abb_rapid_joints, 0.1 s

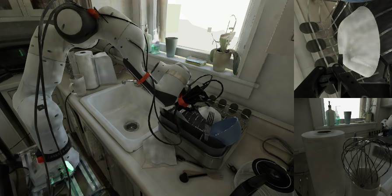R joints 7 29 -45 -108 -99 186 31, 635 -356 123, 54 -54 -65, -47 44 -76, 53. Camera 4 -594 577, 58 61 -54, 73 -69 -1
MoveAbsJ [6.6,29.4,-45.3,-108.5,-98.8,186.0,30.9], vmax, fine, tool0;
g_MoveTo 53.1;

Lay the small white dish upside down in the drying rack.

MoveAbsJ [12.7,25.4,-50.1,-114.3,-96.1,185.7,26.9], vmax, fine, tool0;
